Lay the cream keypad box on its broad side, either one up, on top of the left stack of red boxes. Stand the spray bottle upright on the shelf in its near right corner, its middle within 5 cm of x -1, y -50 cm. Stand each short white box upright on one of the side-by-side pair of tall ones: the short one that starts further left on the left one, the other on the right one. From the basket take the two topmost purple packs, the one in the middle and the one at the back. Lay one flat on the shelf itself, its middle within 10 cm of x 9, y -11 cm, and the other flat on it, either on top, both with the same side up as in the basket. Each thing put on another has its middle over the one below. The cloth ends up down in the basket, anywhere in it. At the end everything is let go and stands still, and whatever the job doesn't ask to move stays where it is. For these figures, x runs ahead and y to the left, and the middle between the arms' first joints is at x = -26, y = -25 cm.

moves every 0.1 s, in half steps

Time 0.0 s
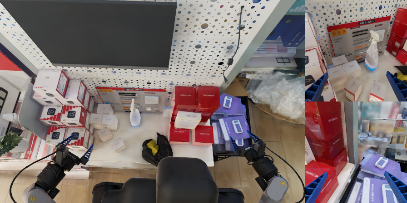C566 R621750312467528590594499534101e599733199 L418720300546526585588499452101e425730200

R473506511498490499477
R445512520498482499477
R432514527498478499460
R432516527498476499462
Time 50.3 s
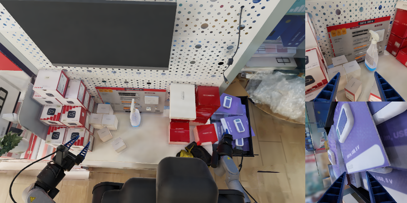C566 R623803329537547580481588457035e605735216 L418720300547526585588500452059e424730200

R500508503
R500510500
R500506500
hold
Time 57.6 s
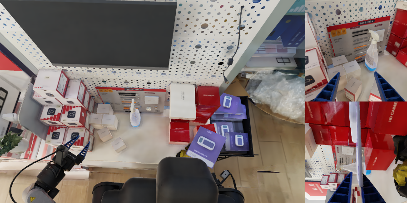C566 R563765279460504591511599501013e624705199 L418720300547526585588500452059e424730200

R456500490499486504490e512510536
R436498490501478506490
R426500487501474506490
R427500495501474506490
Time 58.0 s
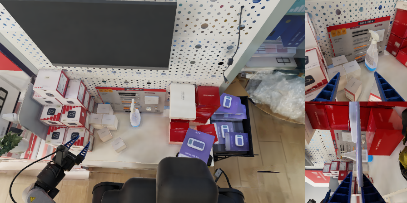C566 R550765277446503584508600501013e625708205 L418720300547526585588500452059e424730200

R426500502499474507490e505524551
R431498506499476507490e508522557
R430498510499476504490
R428498516497476503490
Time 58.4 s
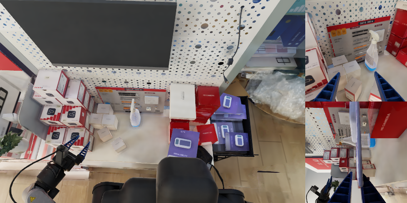C566 R536767278432503573504600500013e625712215 L418720300547526585588500452059e424730200

R428494516498476506490
R429496518497476503490e498520573
R428502519496476499490e496518582
R425500519497474500490
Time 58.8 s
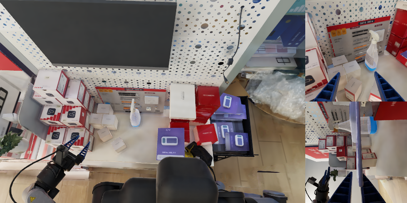C566 R521768281421505561504600496013e624716226 L418720300547526585588500452059e424730200

R453496514499486502490
R454502512498488496490
R438508509495482491490e488510557
R427500518496480492490e482512567
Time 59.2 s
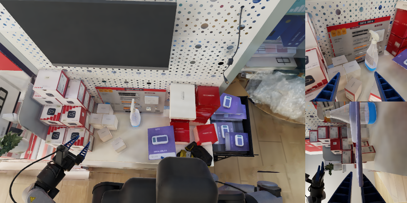C566 R510770284415512551510599493013e622720235 L418720300547526585588500452059e424730200

R452496508498486496490
R453504504496490492490
R440522501493488484490
R433514503494488485490e464546481
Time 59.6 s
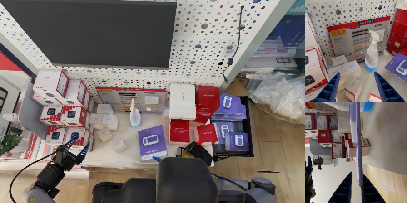C566 R499774284412523542521597491013e617724238 L418720300547526585588500452059e424730200

R449532503494492488490e459546477
R457548499493494492490
R479540501497498495490
R493532502e487508516
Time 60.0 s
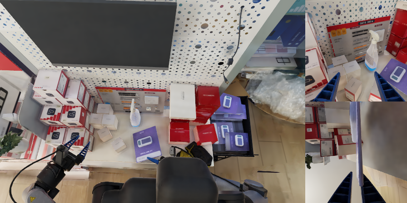C566 R493782284412529538526596489013e610731235 L418720300547526585588500452059e424730200

R499536502e493494553
R497538497499496494490e489506517
R498538499497496487490
R499530502493502487490
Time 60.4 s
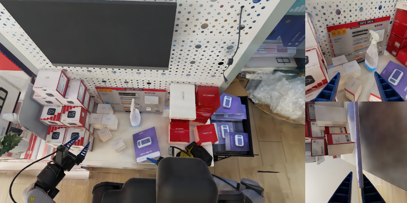C566 R492789284413534535533594490012e607734234 L418720300547526585588500452059e424730200

R504532501488506486490
R509532505488508483490
R506528505491504482490
R503524503493504487490
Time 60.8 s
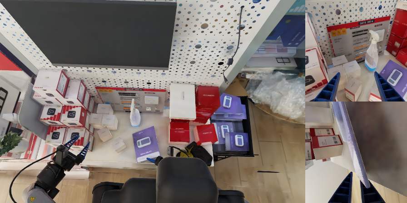C566 R492794284418546535543589483012e596740218 L418720300547526585588500452059e424730200

R506530499493502487490
R511518493495500491516
R513504490497500495515
R523496488498500499515
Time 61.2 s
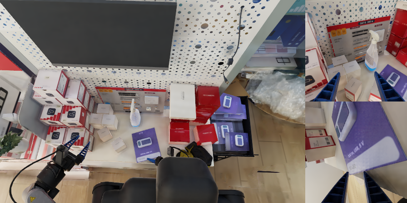C566 R494796283421551534547586481027e594741215 L418720300547526585588500452059e424730200

R526490490500500500506
R527498489500500500506e515488481
R524498489e514490483
R518476491
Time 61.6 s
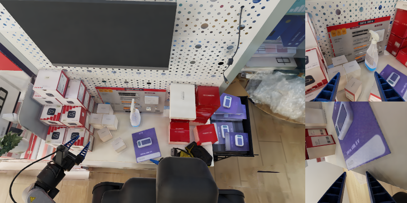C566 R499795281421551533547586481034e598738213 L418720300547526585588500452059e424730200

R508448496
R496422502
R491412505
R492442507e472508477
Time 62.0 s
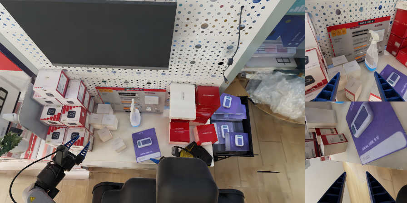C566 R499781281421551533547586481035e597738209 L418720300547526585588500452059e424730200

R497480503e478506482
hold
hold
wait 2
R502498501e498500499
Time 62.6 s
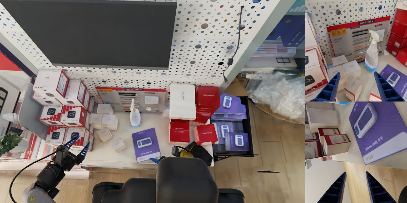C566 R499780282421551534547586481035e595738207 L418720300547526585588500452059e424730200

R506494505502502501500e505496497
R512486507505502507500e513492493
R521480512507504511500e523486490
R533476519507508511500e527480489
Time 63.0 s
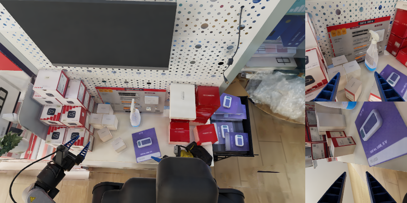C566 R501776284419544537541590483035e598736206 L418720300547526585588500452059e424730200

R542472524510510510500e533476488
R552466531511514512500e537472486
R562462537511518512500e540468486
R575460545512522510500e543462485
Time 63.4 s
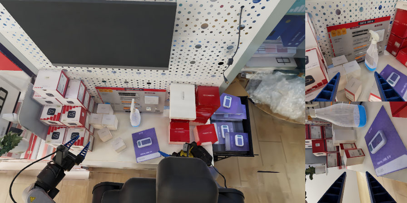C566 R512767291420533550531594487035e605730203 L418720300547526585588500452059e424730200

R587460552514524508500e544458487
R599462556513528506500e543456488
R610464561513532500500e543452488
R617466558511534496500e543448491
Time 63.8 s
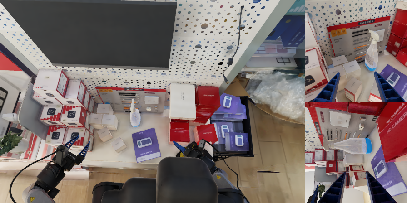C566 R533758304432524569525596491035e614721201 L418720300547526585588500452059e424730200

R624470556509536495500e541446494
R629478553508536491500e538446497
R630484548504536488500e540442504
R625490542501534486500e538444507
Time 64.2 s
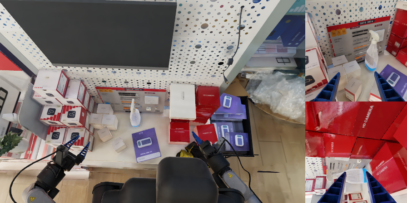C566 R560754315455524586529595489035e622710200 L418720300547526585588500452059e424730200

R620494533498532483500e531448507
R612498526495530483500e526452506
R603500519494526482500e522456508
R590502513494522482500e518462507
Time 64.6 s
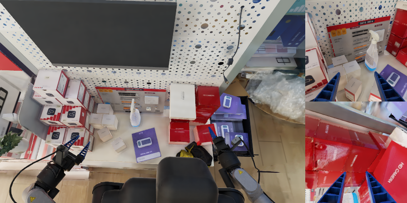C566 R583753320477531592537591479035e627701202 L418720300547526585588500452059e424730200

R576504507494520485500e515468507
R559504504493516489500e512474507
R543504501495510491500e508480506
R524500502497506495500e505488504
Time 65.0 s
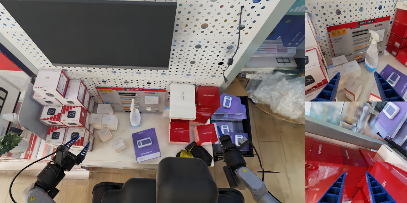C566 R595754321489536593541587471035e629697203 L418720300547526585588500452059e424730200

R510502500e502494501
hold
hold
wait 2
R507502503e498504499
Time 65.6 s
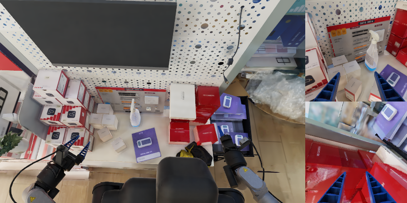C566 R595754321490537593541586470035e629697204 L418720300547526585588500452059e424730200

R527508514501506498500e497514503
R555518531501516498500e496526512
R573526543497522500500e495536522
R588532553496526502500e493544531
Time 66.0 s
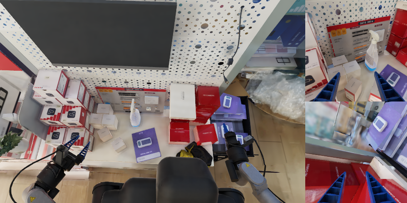C566 R608759327501538592537586464035e628702207 L418720300547526585588500452059e424730200

R598534563497528503500e491552539
R598540566497530507500e488556550
R591542568494532511500e487556561
R579546571493530515500e484554571
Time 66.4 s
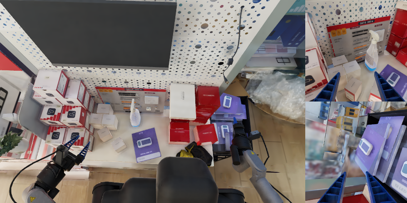C566 R628769339519544588523585453035e626712217 L418720300547526585588500452059e424730200

R558546575492526519500e480550579
R538546574491522521500e476544584
R517542575491518524500e474536587
R498536573491514524500e472526586
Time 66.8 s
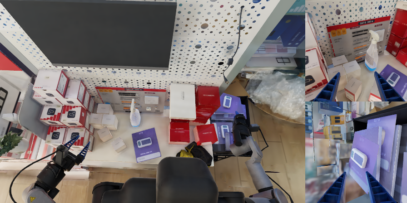C566 R635780352524554581502583444035e621721233 L418720300547526585588500452059e424730200

R483528569492510522500e472518580
R474520561494506521500e474512571
R471514551493504518500e478506559
R476508540496502515500e482502545
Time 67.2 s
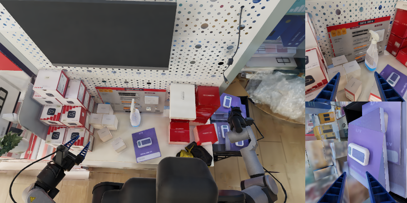C566 R630784363520562576488579439035e617723245 L418720300547526585588500452059e424730200

R483502525498502509500e489500527
R491500511e496500512
R496500505
hold
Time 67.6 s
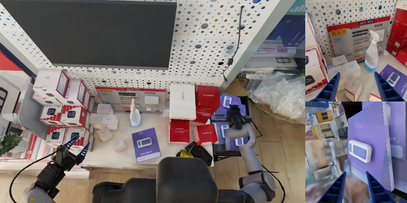C566 R629785365519563576486578439035e615723249 L418720300547526585588500452059e424730200

hold
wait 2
R512518514504504498506
R526534529510508498506
R527548530508510499508
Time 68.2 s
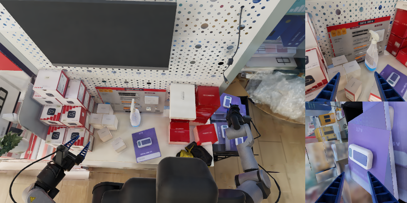C566 R632789369522559577485581443041e611725252 L418720300547526585588500452059e424730200

R529548531508512499505
R515538520506508499500
R502530507
R500516490
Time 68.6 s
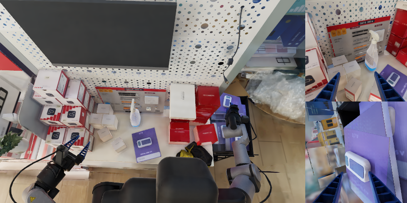C566 R635795372526556579483583447044e605728257 L418720300547526585588500452059e424730200

R500512474
R499510466
R504512463
R504512463
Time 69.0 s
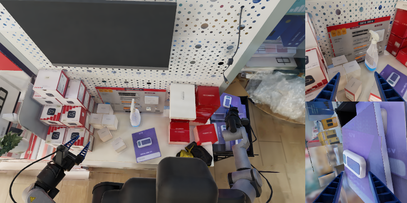C566 R633795368525555579483583447044e606730252 L418720300547526585588500452059e424730200

R504512463
R504512463
R504512463
R495482471497498500500
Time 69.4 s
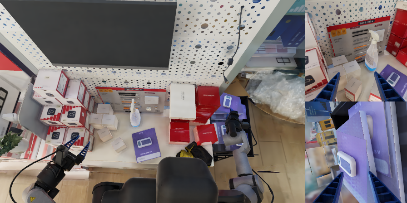C566 R633796361525557578483582446044e608731246 L418720300547526585588500452059e424730200

R487460474494494501500
R484468482494492501500
R484490485494492501500
R486498486496494499500
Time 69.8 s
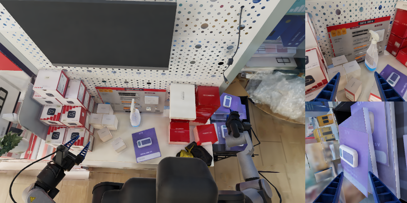C566 R630791358521560577485580442044e613728241 L418720300547526585588500452059e424730200

R490498490497496500500
R492500491497496500500
R495500491497496500500
R492498491497496500500
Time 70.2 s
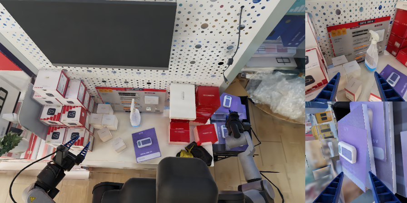C566 R628791357519561577486579441044e615727240 L418720300547526585588500452059e424730200

R492498491496496499500
R493500492
R498502496
hold
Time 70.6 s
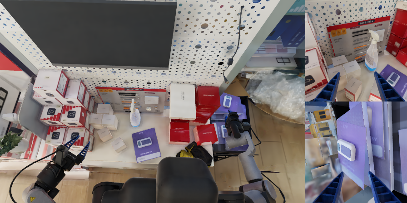C566 R627790356518562576487578439044e615726240 L418720300547526585588500452059e424730200

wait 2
R508504519501502498500
R514508540503504500500
R515504558506504499500
R515502558506506499500
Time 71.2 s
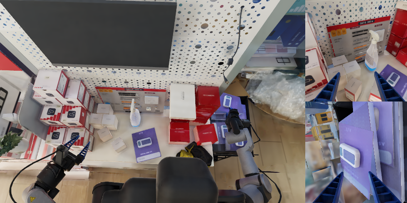C566 R630792364520561577486580441044e612727247 L418720300547526585588500452059e424730200

R509500543
R505502535503502500500
R508506532503502500500
R505506529
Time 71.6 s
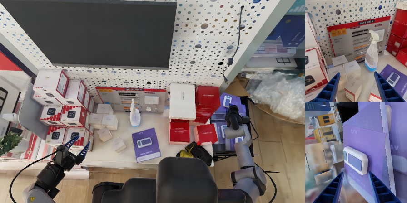C566 R632794370522559577485581443044e608726255 L418720300547526585588500452059e424730200

R501502521503502500500
R500506513
R498512506
R499512504
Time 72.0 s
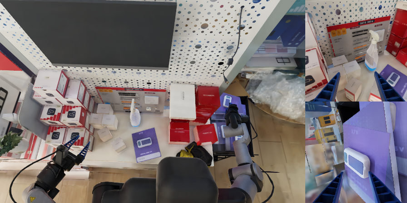C566 R633795373523558578485581444044e606726258 L418720300547526585588500452059e424730200

R497508503
R497510500
R497512500
R497516500
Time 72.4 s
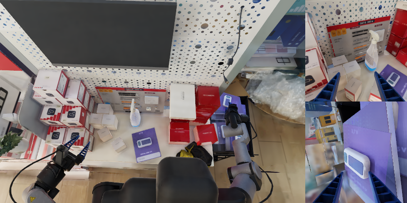C566 R633796374523557579485582445044e605726260 L418720300547526585588500452059e424730200

R498518499
R497516497
R496514492
R496514492
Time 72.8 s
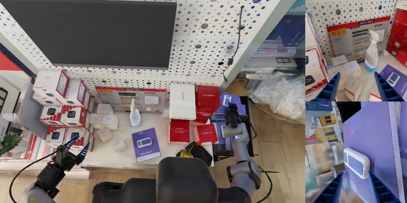C566 R633796374523557579485582445044e604726261 L418720300547526585588500452059e424730200

R496514492
R496514492
R496514492
R496514492
R496514492
R496514492
R496514492
R496514492
R496514492
R496512492
R497512487
R497510482
R499510473
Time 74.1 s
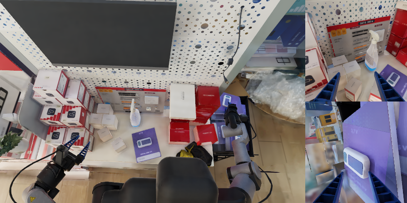C566 R632796373522557579485582445044e605727259 L418720300547526585588500452059e424730200

R501512467
R503514464
R503514464
R505512465
